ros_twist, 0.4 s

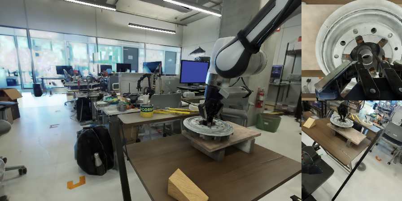R 704 45 139, 15 1 -99, -8 100 -1, 26. Camera 243 530 358, 89 -40 -20, -40 -91 2

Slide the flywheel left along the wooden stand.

twist: {linear: {x: -0.018, y: 0.015, z: 0.058}, angular: {x: 0.02, y: -0.05, z: 0.00}}
gripper: {position: 0.000}
